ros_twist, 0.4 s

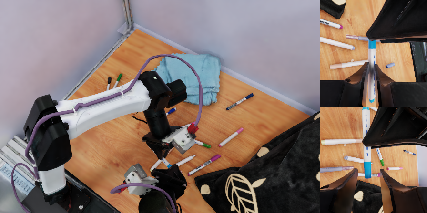R 234 29 148, 65 54 -54, 72 -21 66, 36. L 262 72 141, -42 -63 -66, -91 24 34, 11. Camera 148 2 772, 36 24 -90, 54 -84 -1

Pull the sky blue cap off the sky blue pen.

right_twist: {linear: {x: 0.003, y: -0.001, z: 0.001}, angular: {x: 0.00, y: 0.00, z: 0.00}}
right_gripper: {position: 0.036}
left_twist: {linear: {x: -0.001, y: -0.003, z: 0.004}, angular: {x: -0.02, y: -0.01, z: -0.01}}
left_gripper: {position: 0.000}
